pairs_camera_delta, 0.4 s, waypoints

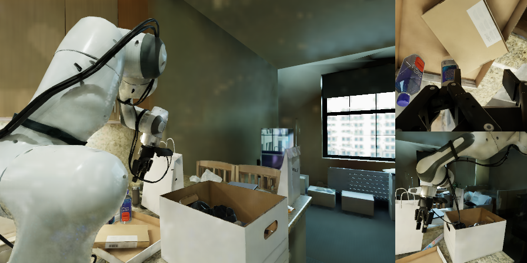R -277 223 924, -31 95 -2, -25 -10 -96, 55. Camera 510, -1 -100 0

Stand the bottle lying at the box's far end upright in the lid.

position x=+140 y=-45 z=-83 rotation rx=-11.9 ry=-2.6 rz=-18.8 grip=+1
